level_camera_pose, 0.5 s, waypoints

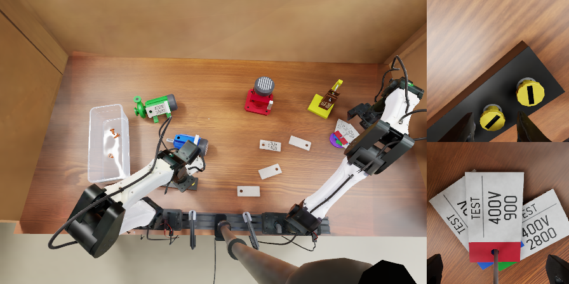R 559 840 385, -1 100 0, 50 1 -87, 79. L -124 884 183, 1 100 1, 68 0 -73, 30. Camera 930, -1 93 36, 100 1 0
R640710346499600500550501413079 L469721296501600501568500427030

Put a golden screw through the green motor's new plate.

R640710346499600500550501413080 L469722295500600500568500427012
